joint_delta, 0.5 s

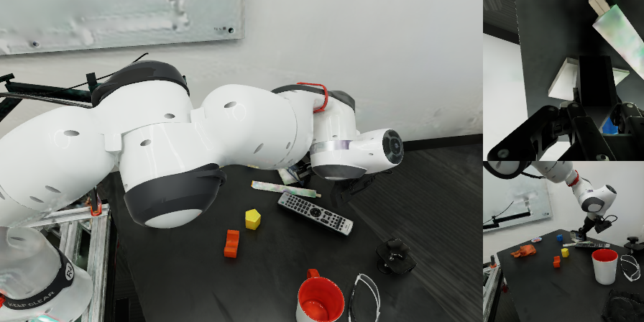R joints -13 55 28 -83 16 121 -116, 643 231 46, -25 56 -79, -92 -40 1, 29. Camera 342 -359 784, 14 66 -74, 98 -20 0

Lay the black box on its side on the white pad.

R504505501506495498489471
